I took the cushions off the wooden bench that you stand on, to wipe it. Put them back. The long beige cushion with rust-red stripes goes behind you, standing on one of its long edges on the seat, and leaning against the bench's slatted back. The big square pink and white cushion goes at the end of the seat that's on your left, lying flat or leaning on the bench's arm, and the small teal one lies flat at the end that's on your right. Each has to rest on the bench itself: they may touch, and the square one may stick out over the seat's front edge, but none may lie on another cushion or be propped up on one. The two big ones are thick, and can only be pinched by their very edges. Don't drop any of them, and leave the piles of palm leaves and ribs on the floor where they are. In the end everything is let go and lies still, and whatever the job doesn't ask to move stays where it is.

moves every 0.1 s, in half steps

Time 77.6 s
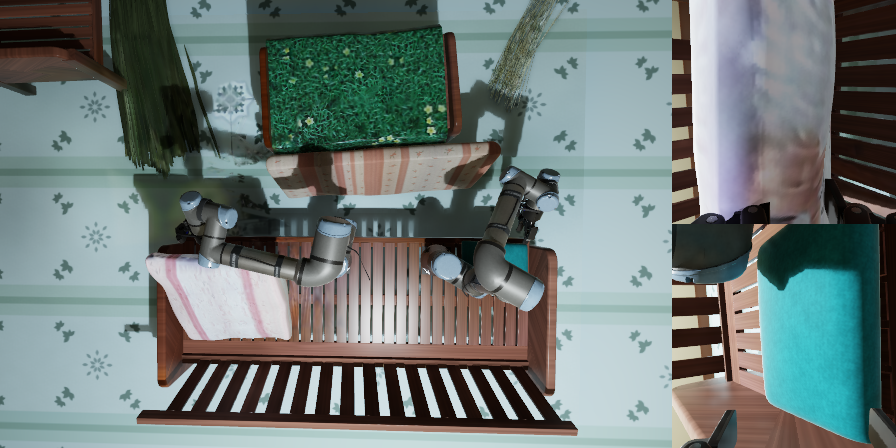C593 R679930223491559420507581558087 L361883206501570428501572570039

R506482497506504499500 L501536538494500499490
R506482497506504499500 L501538538494500499490
R506482497506504499500 L502536536494502499490
R506482497 L502536534494502499490
R506482497 L502538534494502499490
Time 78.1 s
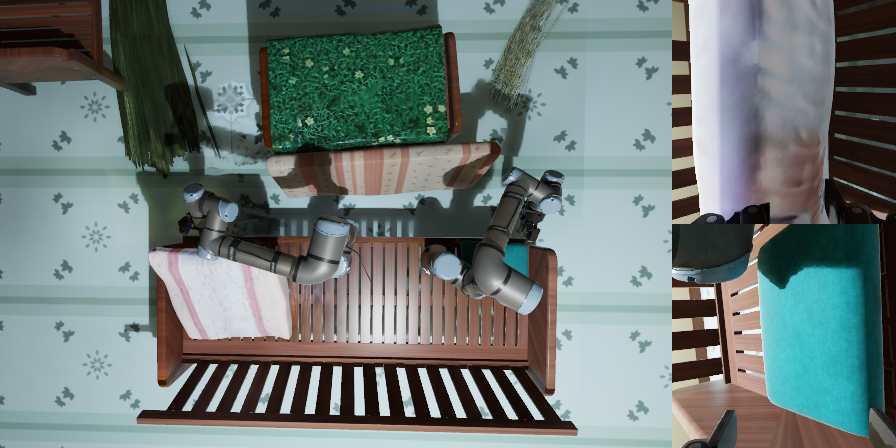C593 R680928222490561421508579560087 L361888210501567426502574567039

R506482497504502499500 L502540532494500499490
R506482497506502499500 L502540532492500499490
R506482497506502499500 L502542532492500499490
R506482497506502501500 L502542532492500499490
R505484495506502501500 L502542532492500499490
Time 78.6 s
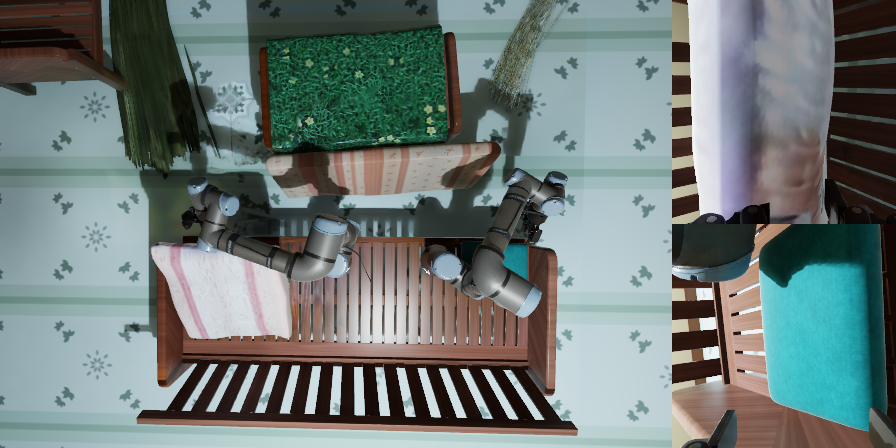C593 R681926221490563423509578562087 L361894215500564423502577564039

R505484495506502499500 L502540532494500499490
R505484495506504499500 L503540530494500499490
R506484497506504499500 L503542530494500499490
R506482497506504499500 L503542528494500499490
R508482497 L503544528494500499490
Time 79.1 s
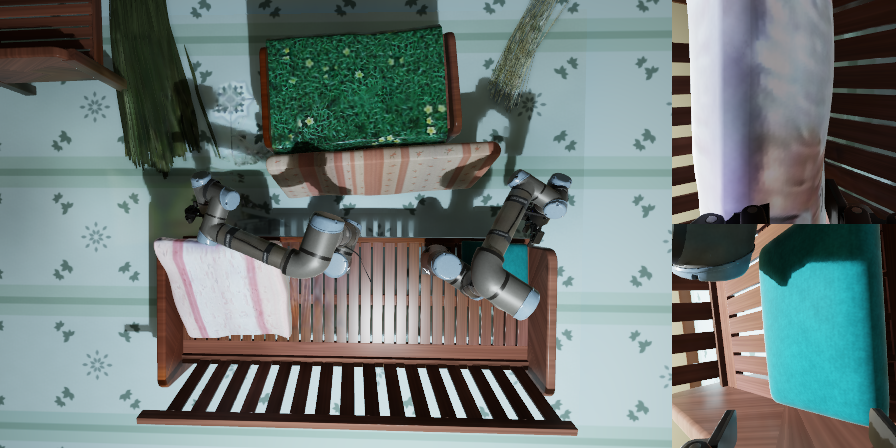C593 R682923221489565425511576564087 L361899220500561421501579561039

R508482497 L503544526492500499490
R507482495504502499500 L503546526492500499490
R505482495506502499500 L503546526492500499490
R505482495506502499500 L502544524492500499490
R505482495506502499500 L502544524494500499490
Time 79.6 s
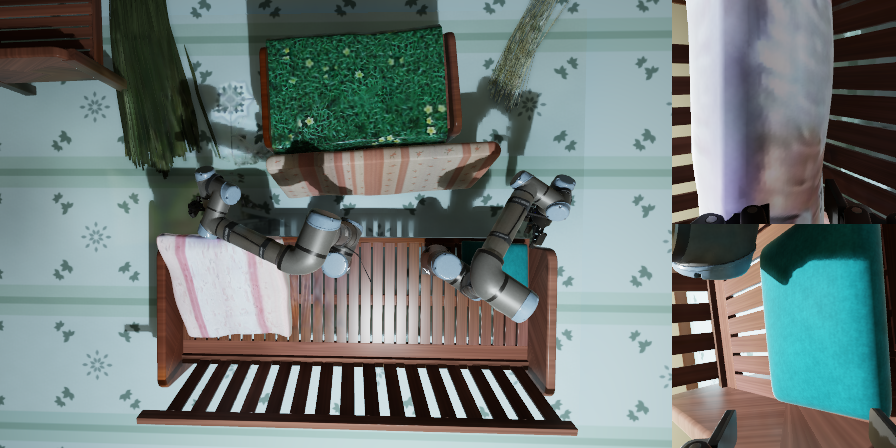C593 R683921220488566426511575566087 L361905223500558419501581558039

R505484495506504499500 L502546522493500497490
R505484495506504499500 L504546522493500497490
R505484495506504499500 L504548522491500497490
R507482495506502499500 L504548520492500499490
R507482495506502499500 L504548520492500499490
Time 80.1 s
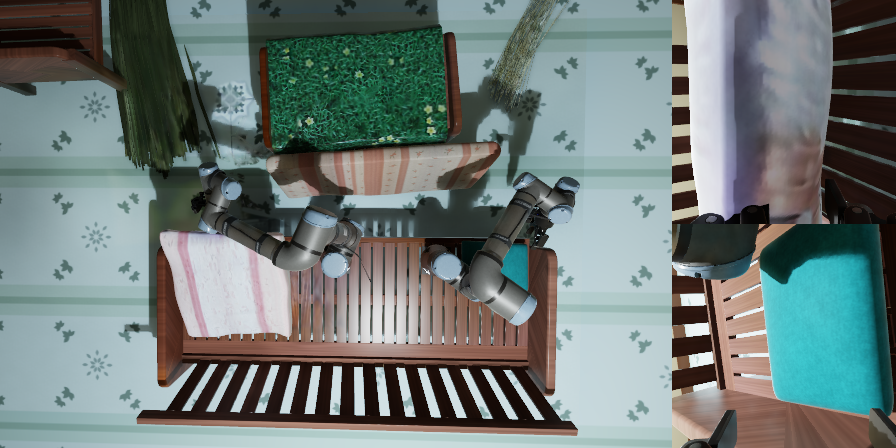C593 R683919219487569429513573568087 L361912227500555416502583555039

R507482495506502499500 L504548520492500499490
R505484495506502499500 L502546520492500499490
R505484495506504499500 L503548518492500499490
R505484495506504499500 L503548518491500497490
R505484495506504499500 L503548516491500497490
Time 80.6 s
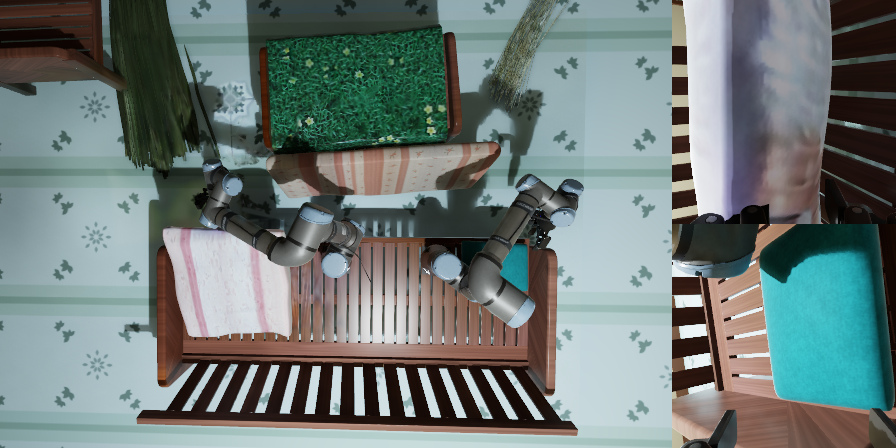C593 R684917218487571430514571569087 L361918230500552414501586552039

R505482495506502499500 L503550516491498497490
R505482495 L503550516492498499490
R507482495506502499500 L502550514492500499490
R507482495506502499500 L502548514494500499490
R507484495506504499500 L502546514494500499490
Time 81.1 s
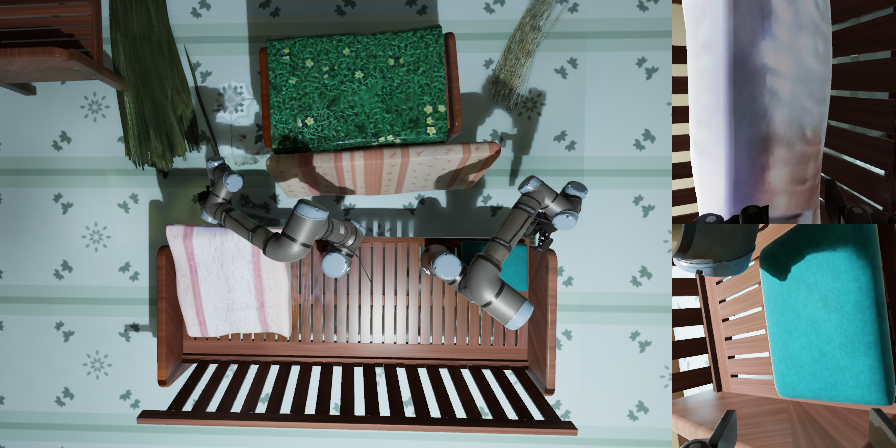C593 R685914218486573433515569571087 L361925232500548412501588548040

R505484495506504499500 L502546514494500499490
R505486495 L502542512494500499490
R503486495 L502540510494500499490
R503488495 L502536510494500499490
R503488495504502499500 L503532508
